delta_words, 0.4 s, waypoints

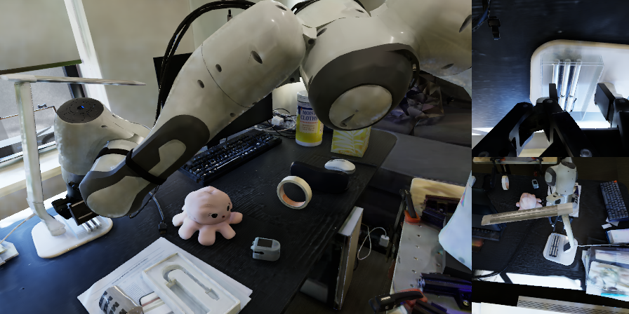R -389 420 586, -36 86 35, -70 0 -71, 45. Camera 496, -2 44 90, 100 5 0

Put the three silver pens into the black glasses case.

R down 10 away 11 tipnear 1 cw 1 tipright 1 close 1
